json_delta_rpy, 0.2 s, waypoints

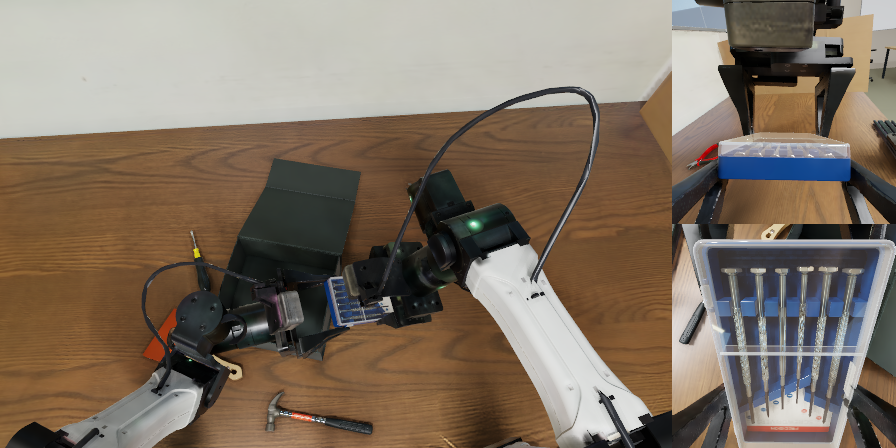R 260 -92 204, 0 52 -85, 98 19 11, 70. L 247 -26 219, 17 -99 -1, -98 -17 -10, 70. Camera 42 -17 870, 46 -3 -89, -7 -100 0

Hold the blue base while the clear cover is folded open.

{"right": {"position": {"x": -1.0, "y": 0.1, "z": 0.1}, "grip": 0.88}, "left": {"position": {"x": 0.1, "y": 1.0, "z": -1.3}, "rotation": {"roll": 0.1, "pitch": 0.1, "yaw": 0.1}, "grip": 0.64}}
